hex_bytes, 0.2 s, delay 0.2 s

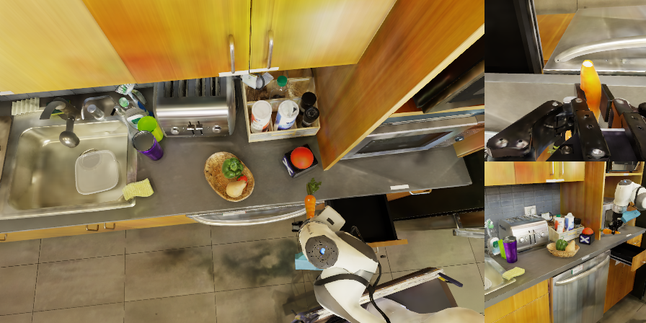R 231 936 64, 19 95 25, -98 19 2, 20. Camera 1095, -1 96 29, 100 1 0

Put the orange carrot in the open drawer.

83D6B38B884F7F9874FF8
